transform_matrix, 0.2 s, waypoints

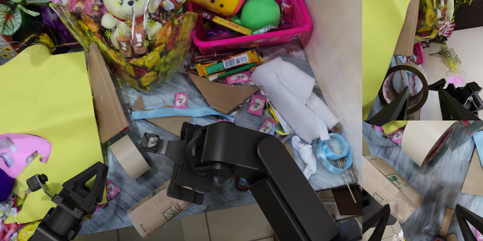R 520 34 95, 1 38 -92, 98 -19 -7, 94. L 517 197 85, 85 -52 4, -10 -9 99, 42. Camera 420 27 642, 34 1 -94, 1 -100 -1
right matrix: 0.207 0.978 0.009 0.520 0.902 -0.195 0.385 0.034 0.378 -0.072 -0.923 0.095; gripper: 0.094
left matrix: 0.510 -0.102 0.854 0.517 0.851 -0.086 -0.518 0.197 0.126 0.991 0.043 0.085; gripper: 0.042

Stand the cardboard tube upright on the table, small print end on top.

right matrix: -0.043 0.997 -0.065 0.503 0.926 0.064 0.372 0.041 0.375 -0.044 -0.926 0.100; gripper: 0.095
left matrix: 0.510 -0.105 0.854 0.517 0.851 -0.085 -0.518 0.197 0.127 0.991 0.046 0.085
